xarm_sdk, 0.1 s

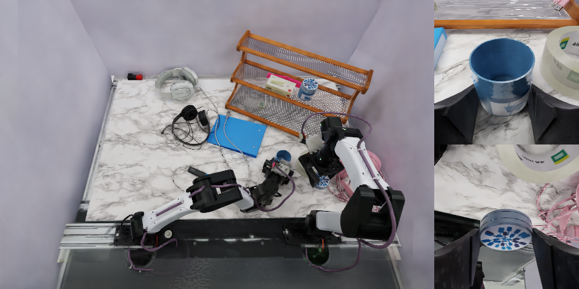R 173 -338 102, 1 -1 -100, 40 -92 1, 63. L 277 -226 22, 88 -47 2, -47 -88 2, 61. Camera -167 45 956, 49 -1 -87, -1 -100 1
right.set_servo_cartesian([172.7, -338.0, 101.8, 179.5, -0.4, 23.4])
right.set_gripper_position(601)
left.set_servo_cartesian([276.5, -225.8, 22.1, 37.2, -88.4, 114.5])
left.set_gripper_position(577)

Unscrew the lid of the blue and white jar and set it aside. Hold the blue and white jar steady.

right.set_servo_cartesian([139.8, -358.0, 87.7, 178.5, 0.1, 20.3])
right.set_gripper_position(216)
left.set_servo_cartesian([276.4, -226.0, 22.0, 35.6, -88.4, 116.1])
left.set_gripper_position(188)
